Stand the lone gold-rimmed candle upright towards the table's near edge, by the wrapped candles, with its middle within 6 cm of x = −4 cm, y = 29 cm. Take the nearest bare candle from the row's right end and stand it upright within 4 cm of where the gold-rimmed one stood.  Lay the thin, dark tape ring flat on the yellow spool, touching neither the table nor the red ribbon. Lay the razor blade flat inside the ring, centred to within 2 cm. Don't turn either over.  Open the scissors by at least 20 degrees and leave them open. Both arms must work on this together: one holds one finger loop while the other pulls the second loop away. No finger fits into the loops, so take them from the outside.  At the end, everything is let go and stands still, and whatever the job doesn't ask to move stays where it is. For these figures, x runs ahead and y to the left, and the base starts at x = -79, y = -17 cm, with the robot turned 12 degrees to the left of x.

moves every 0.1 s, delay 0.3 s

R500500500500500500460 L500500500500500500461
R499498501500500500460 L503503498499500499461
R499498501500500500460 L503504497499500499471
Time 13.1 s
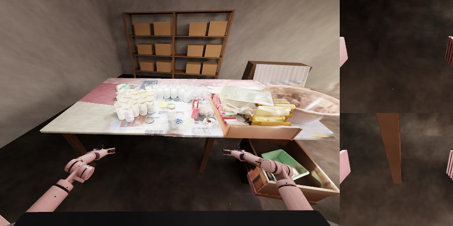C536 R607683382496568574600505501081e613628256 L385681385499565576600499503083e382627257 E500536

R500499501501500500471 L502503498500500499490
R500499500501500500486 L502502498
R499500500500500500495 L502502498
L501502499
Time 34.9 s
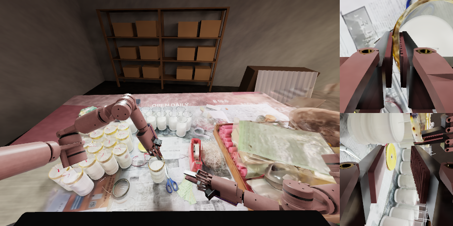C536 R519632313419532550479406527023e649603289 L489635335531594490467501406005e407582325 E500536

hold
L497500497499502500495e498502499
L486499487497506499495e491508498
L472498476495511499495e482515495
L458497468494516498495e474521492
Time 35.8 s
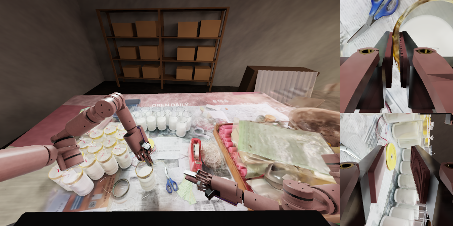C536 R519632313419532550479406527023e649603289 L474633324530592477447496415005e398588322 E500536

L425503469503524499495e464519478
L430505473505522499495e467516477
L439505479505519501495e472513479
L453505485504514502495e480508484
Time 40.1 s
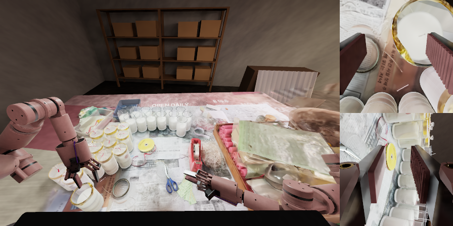C536 R519632313419532550479406527023e649603289 L417631303512594469406500465055e360590310 E500536

L501501501500499500500e500501500
L505503502499496500500e503503500
L511506504498492501500e507506501
L516508506498489502500e512508502
L520511507497486503500e515511502
L524514508496483503500e518513501
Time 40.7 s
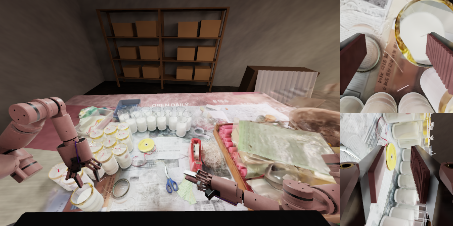C536 R519632313419532550479406527023e649603289 L418632304513594469408500461055e361590311 E500536

L527516509496481504500e521515500
L530518509495478505500e525515500
L533520509495477506500e528516500
L535523508495476508500e531516499
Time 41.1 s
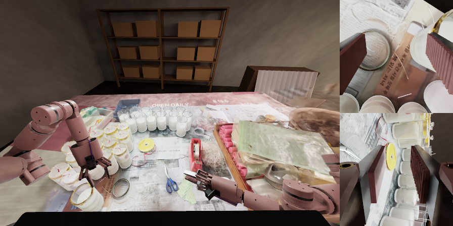C536 R519632313419532550479406527023e649603289 L428637307516593468420493441055e367595311 E500536

L537524506495475509500e534515498
L538525505496475509500e535515496
L538526504496475510500e537514495
L538526502497475511500e539512493
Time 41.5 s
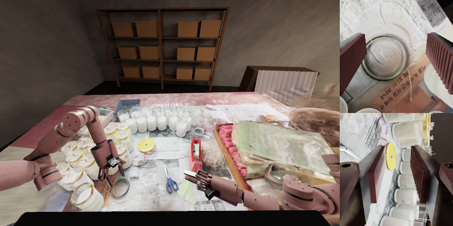C536 R519632313419532550479406527023e649603289 L442646312519593467448481417055e380601311 E500536

L538525501498475511500e539510492
L538524499499475511500e539508490
L538522498501476511500e540506489
L537520498502477510500e540504488
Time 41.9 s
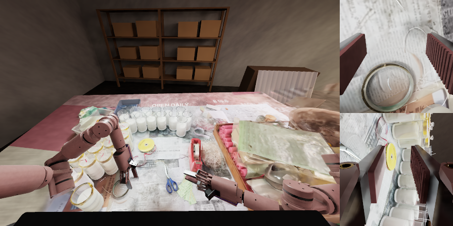C536 R519632313419532550479406527023e649603289 L458657314516594470488471405055e396607309 E500536

L535517498503478510500e538502488
L534513498504480509500e537499487
L533509498506481507500e535498487
L531507498507482506500e532497486
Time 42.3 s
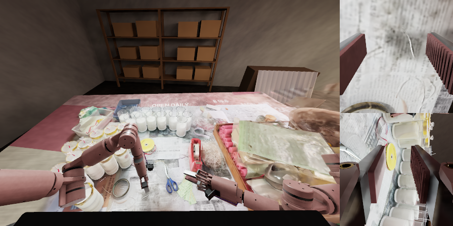C536 R519632313419532550479406527023e649603289 L473666314511597476529474408055e412609305 E500536

L529504499507484505500e531495487
L528501500507485504500e528494488
L525499501507486503500e525493489
L522497501507488502500e521494490
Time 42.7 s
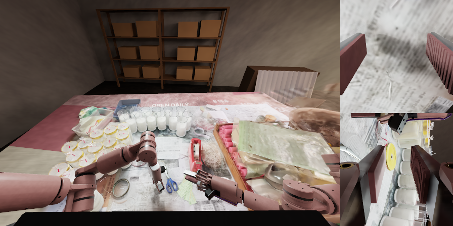C536 R519632313419532550479406527023e649603289 L486670314506599488557487419055e426608299 E500536

L518496501506491501500e517495491
L515496501504493500500e514496492
L511498500503494500500e510496494
L506499500502497500500e506498497
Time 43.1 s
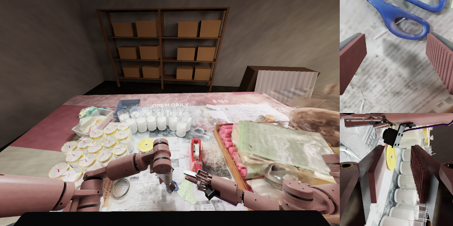C536 R519632313419532550479406527023e649603289 L496670315503600499572497431055e436605295 E500536

L502499500e502499499
hold
hold
hold
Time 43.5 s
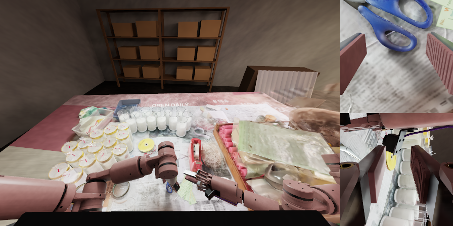C536 R519632313419532550479406527023e649603289 L500669315503600503577500436055e440604293 E500536

hold
L500504500
L499507500
L498510499500501501500
L498512499
L499512499
L499512500500501500500e495501504
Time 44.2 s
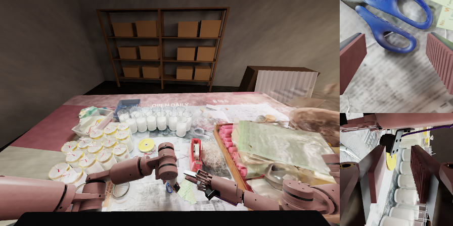C536 R519632313419532550479406527023e649603289 L500670315503600503577500436055e439605292 E500536

L500508500e495500505
L499505501
L500502500
hold
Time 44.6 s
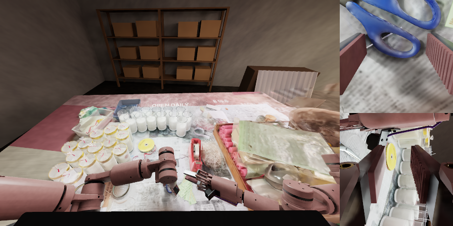C536 R519632313419532550479406527023e649603289 L500675315502600503576500435055e438606293 E500536

L500500500500500500493
L500500500500500500493
L500501500500500500485
L500501500500500500485
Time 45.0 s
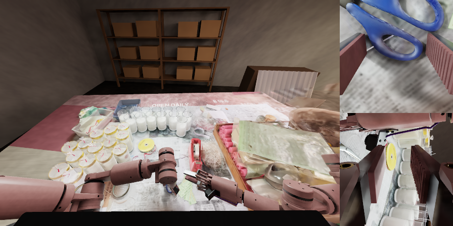C536 R519632313419532550479406527023e649603289 L500676315502600503576500435054e438606293 E500536

L500500500500500500485
L500500500500500500493
L500500500500500500493
L499497500500500500493
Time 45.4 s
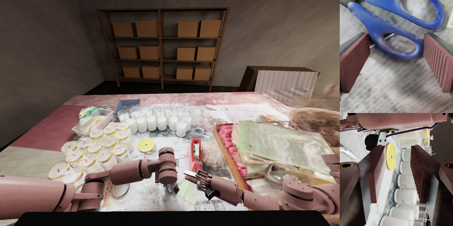C536 R519632313419532550479406527023e649603289 L500676315503600503576500434049e438606293 E500536

L499494500
L498492502500502499490
L497492505500504499490
L494494507499506498490
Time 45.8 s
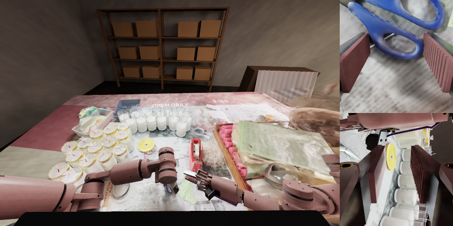C536 R519632313419532550479406527023e649603289 L500675315502600503575500434049e438606293 E500536

L492495509499508497490
L491496510499508497490
L492496510498508497490
L492495510499508498490
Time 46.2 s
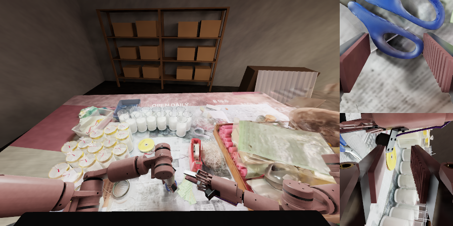C536 R519632313419532550479406527023e649603289 L498672317505600502570498429049e435606296 E500536

L491495510499508498490
L492496509499508497490
L491496510499508497490
L492495509499508497490
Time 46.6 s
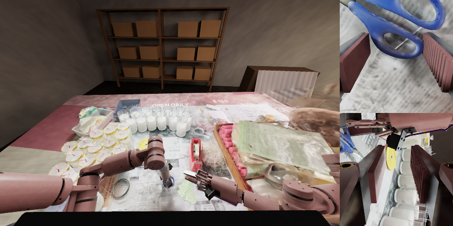C536 R519632313419532550479406527023e649603289 L494670321509600499561494421048e429606299 E500536

L492495510499508497490
L491496510498508497490
L491496510499508497490
L491495510499508497490
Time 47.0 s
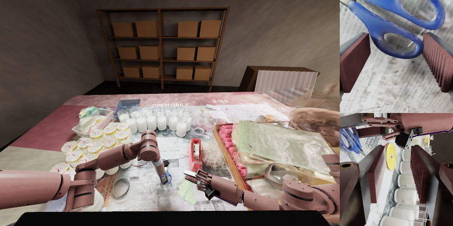C536 R519632313419532550479406527023e649603289 L491668324513599496550490414048e424606303 E500536

L492495510499508497490
L492495510499508497490
L491496509499508498490
L492495510499508498490
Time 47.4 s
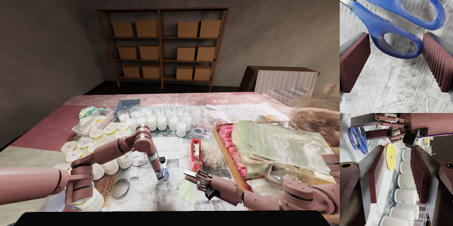C536 R519632313419532550479406527023e649603289 L487667328516598492537486408048e419605307 E500536

L492495510499508497490
L491495510499508497490
L491496510498508497490
L492495510499508497490
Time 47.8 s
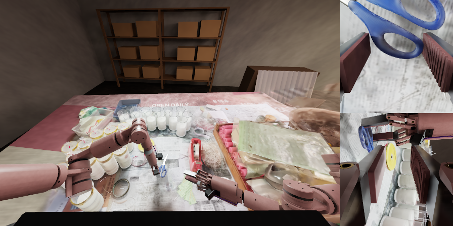C536 R519632313419532550479406527023e649603289 L484664332519597488525483405048e415602310 E500536

L492495509499507498490
L495497506499504499490
L496497506499504498490
L495497506499506498490
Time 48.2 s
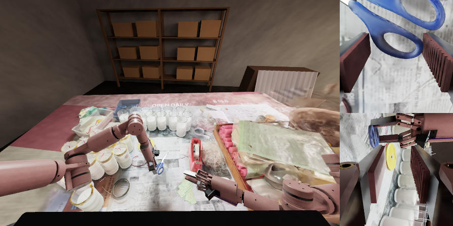C536 R519632313419532550479406527023e649603289 L480663335521596483512480403048e412599313 E500536

L494497506500505498490
L497498504
L497499503499502499490
L497498504499504499490
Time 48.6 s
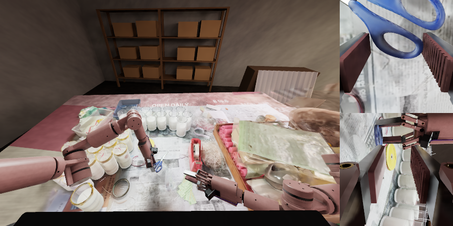C536 R519632313419532550479406527023e649603289 L478661338522595480504479402048e410597316 E500536

L497498505500504499490
L497498504500503499490
L497498503500502499490
L497498503500503499490
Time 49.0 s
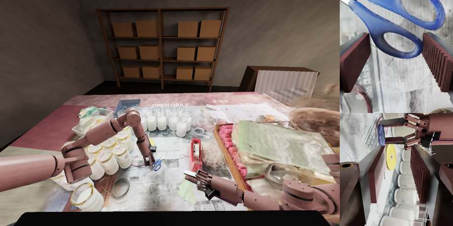C536 R519632313419532550479406527023e649603289 L477661339523595478498478402048e409596317 E500536

L497499503499503499490
L498499503
L498499502500502500490
L498499502500503499490
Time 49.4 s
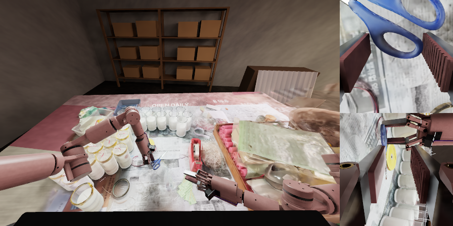C536 R519632313419532550479406527023e649603289 L475660340523594477494478403048e409594318 E500536

L498499503
L498499503500502499490
L498499502
L498499502499502500490
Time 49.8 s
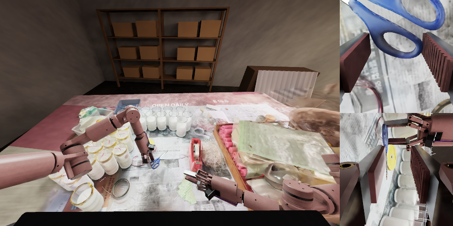C536 R519632313419532550479406527023e649603289 L474660341524594476491477403048e409593319 E500536

L498498502
L499498502500502499490
L499499502
L498499502500502499490
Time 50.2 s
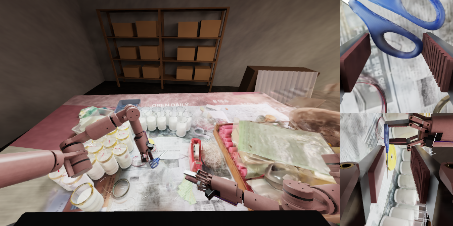C536 R519632313419532550479406527023e649603289 L473659342523594474488477404048e408592319 E500536

L499499502
hold
hold
hold
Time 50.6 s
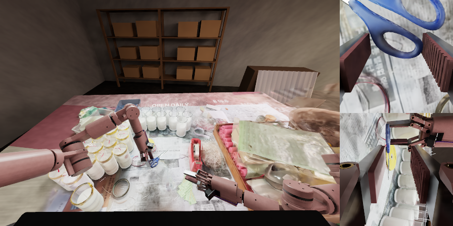C536 R519632313419532550479406527023e649603289 L473659343524593474485477404048e408591320 E500536

hold
R498504501499501500500e497503501
R492513502496502500500e487506506
R484525501492503499500e475510513
R477533501490504498500e463511519
R470538499490504497500e451510524
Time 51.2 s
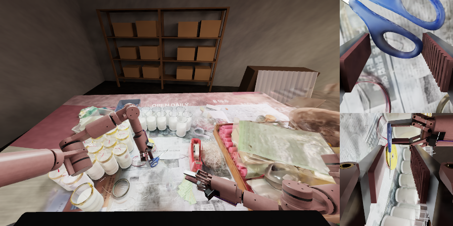C536 R518634314420533550479407529023e647604290 L473659343524593474485477404047e408591320 E500536

R466540498492504496500e441506528
R465537500495504494500e434500528
R466530505499505494500e429493526
R468519512504505495500e427485523
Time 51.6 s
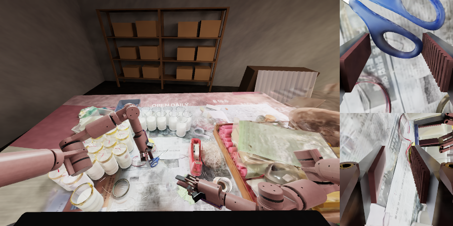C536 R509650314425544550478413544023e631607298 L473659343524593474485477404047e408591320 E500536

R469506519509505496500e429478518
R471494525512505497500e433475511
R474483527514505500500e442474506
R477476526514505502500e452476501
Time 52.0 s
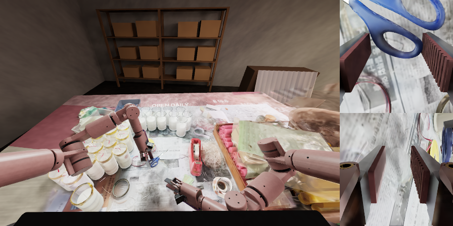C536 R496661318434550556475415546023e602603308 L473659343524593474485477404047e408591320 E500536

R481476520511503502500e465481499
R488484511507501502500e481488499
R496494503e493496500
hold
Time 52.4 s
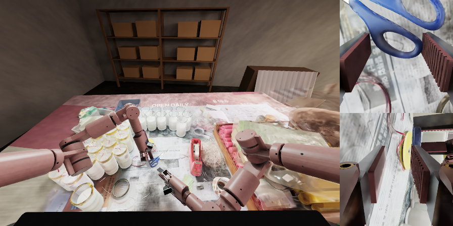C536 R486655329439538570478407531023e580594310 L473659343524593474485477404047e408591320 E500536

hold
hold
hold
R498501503
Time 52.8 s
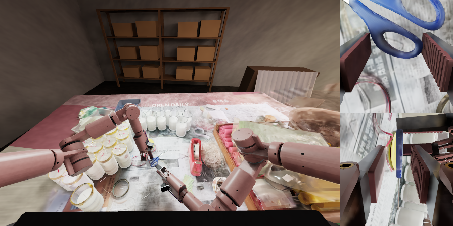C536 R484652331439534572479406527023e575591310 L473659343524593474485477404047e408591320 E500536

R496501506
R494502508500500499495
R493503510499500499495
R493504510499500500495
R493504510500501500495
R494504508501501500495
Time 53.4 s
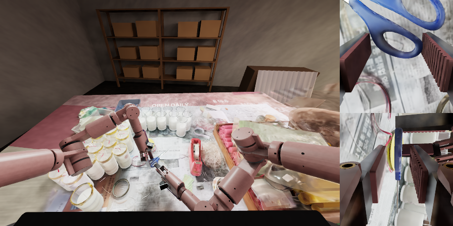C536 R482653334439535572479406527021e575591310 L473659343524593474485477404047e408591320 E500536

R494503505
R497502502500500500495
R499501501500500500495
R500500500500500500495
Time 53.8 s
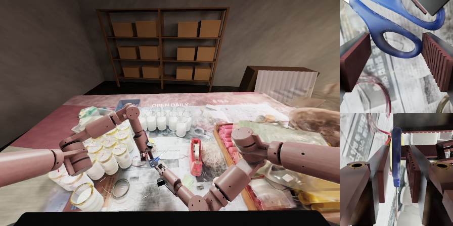C536 R480654338440535572479406527015e574591310 L473659343524593474485477404047e408591320 E500536

hold
hold
hold
hold
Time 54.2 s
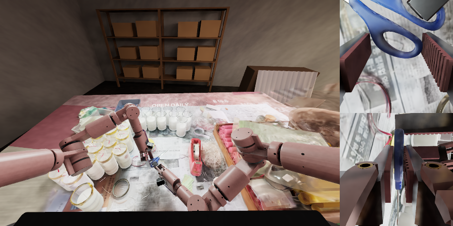C536 R479655338440535572479406527008e574591310 L473659343524593474485477404047e408591320 E500536

R502500500499497501500
R503499499498494502500
R505498499498492503500
R507498500498490503500
R508498501498490503500
R509498501498490503500
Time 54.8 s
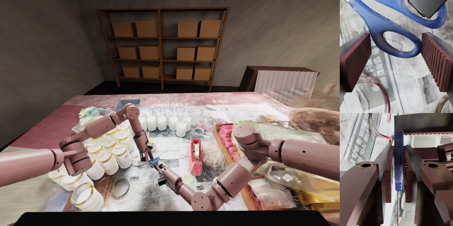C536 R480655338435535568479406528008e578589313 L473659343524593473484476404047e408591320 E500536

R508498501498490502500
R508498501498490502500
R508498502498490503500
R509498503498490503500
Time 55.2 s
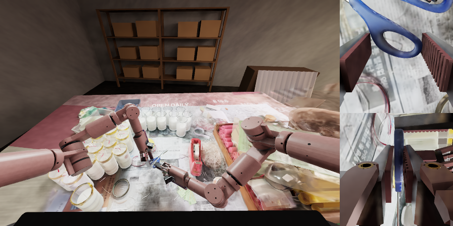C536 R482654337423533555479406528008e587584319 L473659343524593473485476404047e408591320 E500536

R509499503498490503500
R509499504499490503500
R508499504499490503500
R508500503498490503500
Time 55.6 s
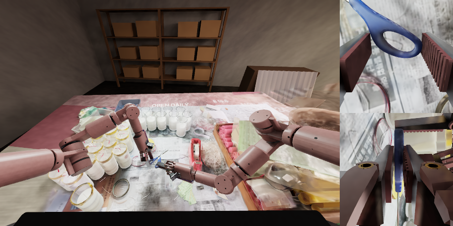C536 R485653337414531541479406528008e596579324 L473659343524593473485476404046e408591320 E500536

R507500503498492502500
R506500504499494502500
R503500502500497501514
R502501501500500500514
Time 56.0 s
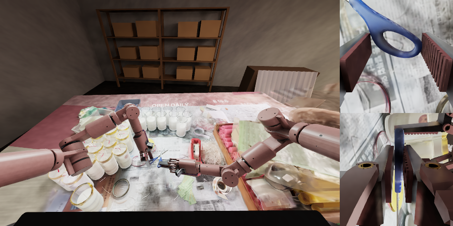C536 R488652337407528526479406527008e605578325 L473659343524593474485477404046e408591320 E500536

R500500500500500500510
hold
hold
hold
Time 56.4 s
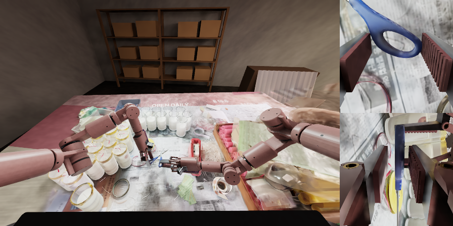C536 R489652338406527522479406527020e607579325 L473659343524593474485477404046e408591320 E500536

hold
R504499500
R507498499
R510497498
R512497497
R511495498499501499500
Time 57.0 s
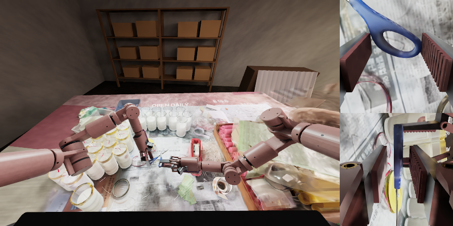C536 R490652338406527522480406527021e608578325 L473659343524593474485477404046e408591320 E500536

R510494498499503499500
R508491499499505499500
R507489499499506498500
R506488499499507498505
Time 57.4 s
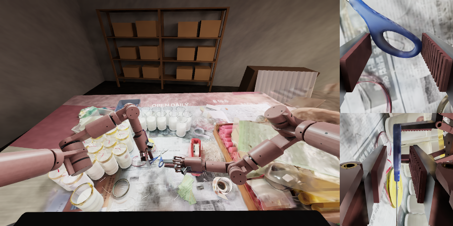C536 R494650337407528523479406528021e611575326 L473659343524593474485477404046e408591320 E500536

R506488499499507498505
R505488498499506498505
R505488498499506498500
R506488499499507498500
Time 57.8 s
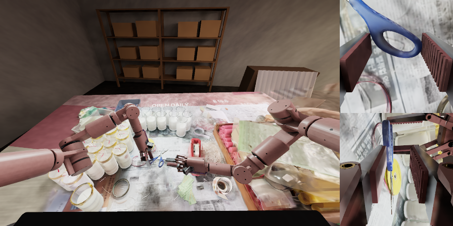C536 R498646337410531532479407531023e612571327 L473659343524593474485477404046e408591320 E500536

R506488499499507498500
R505489498498506498500
R505489498498506499500
R505488498499506499506
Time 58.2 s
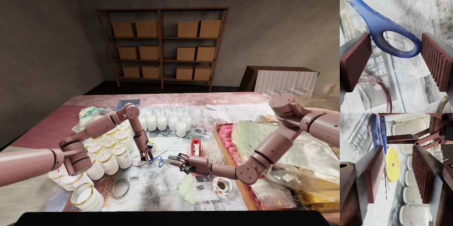C536 R501641337415534541480408535026e610566328 L473659343524593474485477404046e408591320 E500536

R506488498499506498506
R506488498499507498506
R505488498499507498500
R504488498499506498500
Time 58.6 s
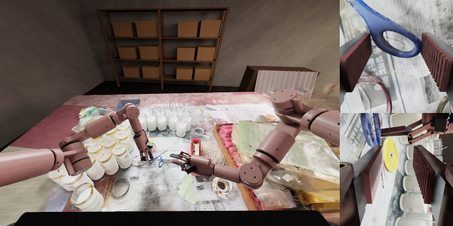C536 R504636336421537548481410539029e607562329 L473659343524593474485477404046e408591320 E500536

R505488498499506498500
R505488498499506498500
R505488498499506498500
R504490498499505499505
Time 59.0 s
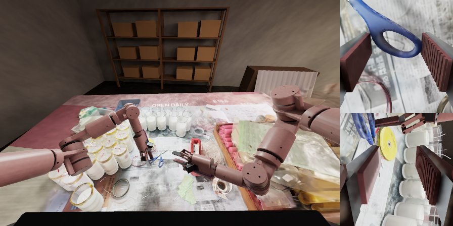C536 R507631336428541556482411542033e603560329 L473659343524593474485477404046e408591320 E500536

R503492498499504499505
R501496499
hold
hold
